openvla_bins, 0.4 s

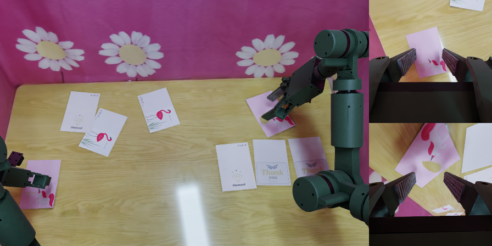R 251 -46 1019, -35 34 87, -33 83 -46, 61. L -395 146 913, 6 22 97, 97 21 -11, 59. Camera 929, 0 -46 -89

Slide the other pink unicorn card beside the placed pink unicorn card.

130 123 129 133 122 122 181 128 128 128 128 128 128 179
